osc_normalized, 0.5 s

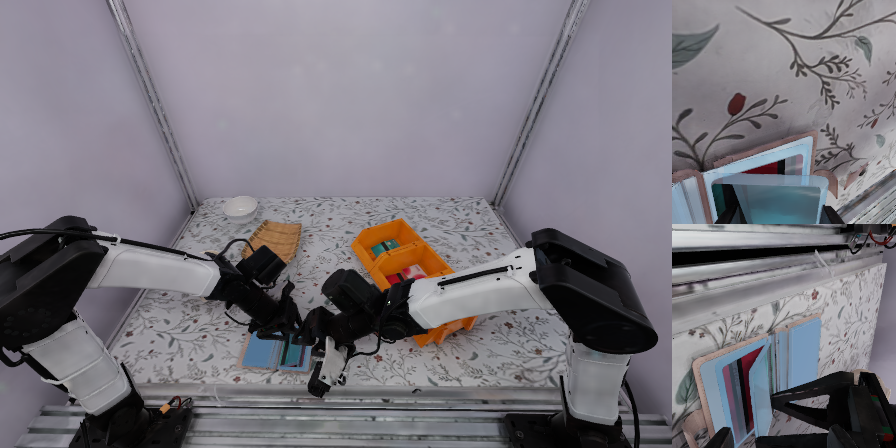R 139 84 80, 3 73 -68, 6 68 73, 50. L 190 123 36, -4 -52 -86, -4 -86 52, 43. Camera -169 8 666, 77 2 -64, 2 -100 -1

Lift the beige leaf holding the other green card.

[0.009, 0.016, 0.003, -0.005, -0.003, 0.002, -0.10, -0.003, 0.033, 0.016, -0.245, 0.029, -0.003, 0.12]
